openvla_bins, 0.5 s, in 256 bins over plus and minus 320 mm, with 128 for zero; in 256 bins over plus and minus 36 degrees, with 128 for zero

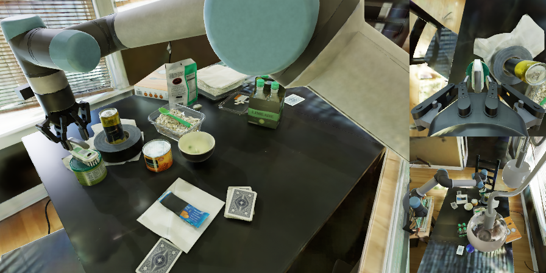R -349 9 655, 5 80 60, 49 -54 68, 43. Camera 525, -4 -80 -60

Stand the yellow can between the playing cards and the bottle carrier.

128 121 122 128 128 128 255
